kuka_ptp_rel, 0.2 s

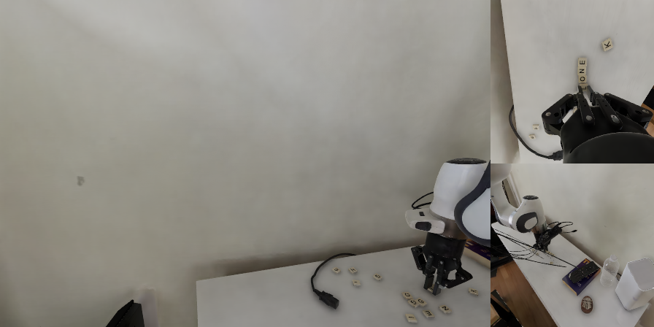R joints -24 43 4 -132 -30 176 -83, 450 -122 17, 0 1 -100, -100 -4 0, 17. Camera 121 527 529, 89 -34 -30, -36 -93 -1

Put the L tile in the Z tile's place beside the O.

PTP_REL {A1 0.03, A2 -0.05, A3 0.03, A4 -0.04, A5 0.06, A6 -0.03, A7 -0.01}
GRIP(0.0)
